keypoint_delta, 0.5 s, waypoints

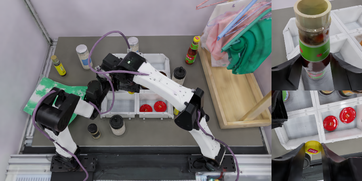R -33 762 444, 10 88 46, 98 0 -21, 31. L -126 859 577, 36 11 93, 93 -4 -36, 51. Camera 969, -2 87 49, 100 2 0

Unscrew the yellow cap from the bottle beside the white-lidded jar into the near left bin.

R500501501530499493468499506 L496513489516511493482511505
